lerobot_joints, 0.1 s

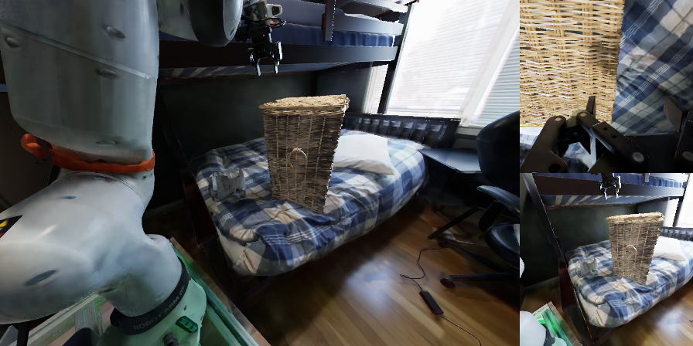R joints -31 25 66 -68 -28 102 13, 685 194 618, 35 10 -93, -26 97 1, 80. Camera 24 -305 550, 65 60 -46, 64 -76 -9
{"j1.pos": -31.2, "j2.pos": 24.7, "j3.pos": 66.2, "j4.pos": -68.2, "j5.pos": -28.4, "j6.pos": 101.6, "j7.pos": 13.3, "grip.pos": 90}

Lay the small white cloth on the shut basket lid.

{"j1.pos": -29.7, "j2.pos": 22.1, "j3.pos": 67.5, "j4.pos": -75.0, "j5.pos": -24.6, "j6.pos": 99.5, "j7.pos": 11.3, "grip.pos": 100}
